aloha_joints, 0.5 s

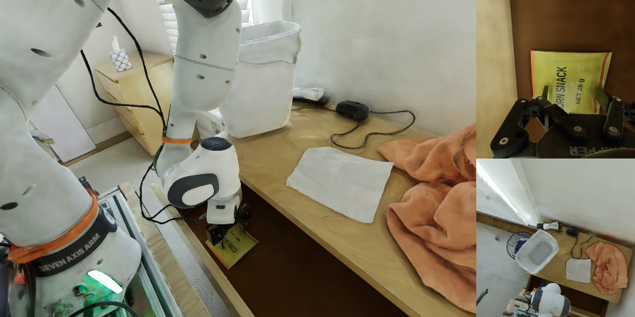R joints -2 54 5 -151 11 201 79, 278 7 -197, -8 -1 -100, 100 3 -8, 79. Camera 120 -385 423, 40 68 -61, 79 -60 -15
[-0.030, 0.945, 0.087, -2.637, 0.187, 3.514, 1.372, 0.89]

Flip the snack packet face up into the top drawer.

[-0.042, 0.935, 0.106, -2.674, 0.201, 3.550, 1.410, 1.00]
